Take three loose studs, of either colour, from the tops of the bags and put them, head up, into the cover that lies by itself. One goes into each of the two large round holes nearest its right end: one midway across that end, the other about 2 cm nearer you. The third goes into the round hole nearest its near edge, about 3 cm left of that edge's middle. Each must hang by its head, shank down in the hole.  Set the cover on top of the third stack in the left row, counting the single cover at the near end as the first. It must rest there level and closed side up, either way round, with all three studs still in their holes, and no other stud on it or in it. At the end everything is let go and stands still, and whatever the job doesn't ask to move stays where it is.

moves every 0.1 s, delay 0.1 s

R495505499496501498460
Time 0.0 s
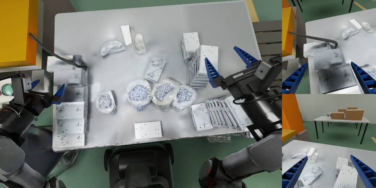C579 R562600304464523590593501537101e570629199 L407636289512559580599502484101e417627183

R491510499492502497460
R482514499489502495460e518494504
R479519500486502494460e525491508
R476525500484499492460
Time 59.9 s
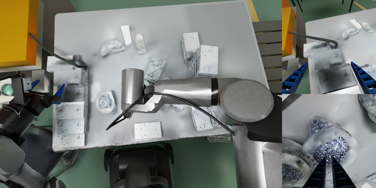C579 R497668284507599514409500541011e549570259 L407636289512559580599502484101e417627183

R500506498
R500507498
R500505498
R501504499
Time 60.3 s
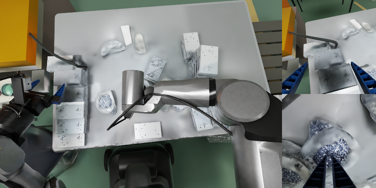C579 R497670283507599514409500541011e549572259 L407636289512559580599502484101e417627183

R500505499
R501505499
R500503499
R500502500
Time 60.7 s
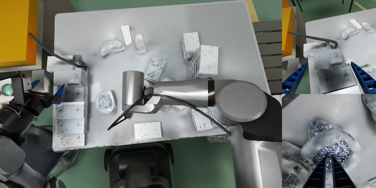C579 R497671283507599514409500541011e549572258 L407636289512559580599502484101e417627183

R500502499
R501502499
R501503499
R500503499
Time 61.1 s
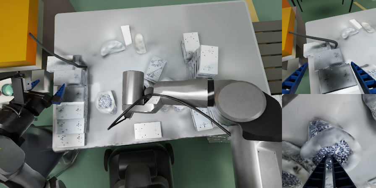C579 R497672283507599514409500541011e549572258 L407636289512559580599502484101e417627183

R500502500
R500502500
R501502500
R501502499
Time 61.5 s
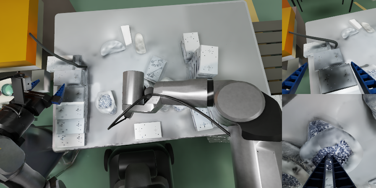C579 R497672284507599514409500541011e549573258 L407636289512559580599502484101e417627183

R500500500
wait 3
R500501500500501500500
R500501500500503500500
R500501500500502500490
R500501499500501500490
hold
hold
